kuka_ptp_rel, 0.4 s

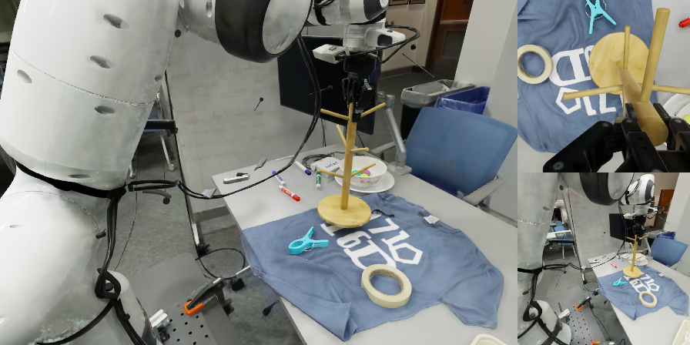R joints -23 34 47 -81 -24 103 49, 672 148 376, -1 2 -100, 41 91 1, 24. Camera 87 -339 619, 44 76 -48, 84 -53 -7

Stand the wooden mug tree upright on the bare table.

PTP_REL {A1 2.05, A2 -1.48, A3 1.43, A4 -2.23, A5 0.78, A6 0.49, A7 3.78}
GRIP(0.0)
